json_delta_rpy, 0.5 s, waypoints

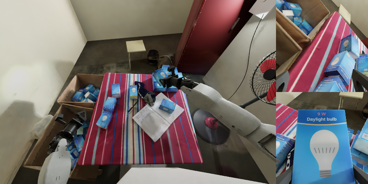R 672 -132 223, 71 44 -55, 49 -87 -7, 66. L 406 443 159, 87 -1 -49, 34 -71 62, 89. Base. Head 0 57. Camera 160 62 830, 55 0 -84, 0 -100 0

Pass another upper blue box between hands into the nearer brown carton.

{"right": {"position": {"x": -98.2, "y": 173.2, "z": -0.3}, "rotation": {"roll": 2.9, "pitch": -10.5, "yaw": 24.4}, "grip": 0.70}, "left": {"position": {"x": 34.0, "y": -169.2, "z": 56.1}, "rotation": {"roll": -15.4, "pitch": -17.5, "yaw": -14.1}, "grip": 1.00}, "head": {"pan": 0.0, "tilt": 0.1}}
